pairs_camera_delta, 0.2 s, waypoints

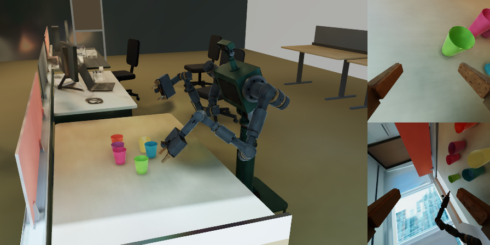R -173 -182 2109, -54 47 -70, 36 88 31, 72. L -109 172 1721, -65 73 21, -23 -45 86, 72. Base. Head 0 31. Camera 882, 0 -94 -34

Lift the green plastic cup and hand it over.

R: position x=+0 y=+0 z=+0 | L: position x=+0 y=+0 z=+0 rotation rx=-0.1 ry=+0.0 rz=+0.0 | base forward=+7 left=-6 turn_left=+0.0 | head pan=+0.0 tilt=-0.1
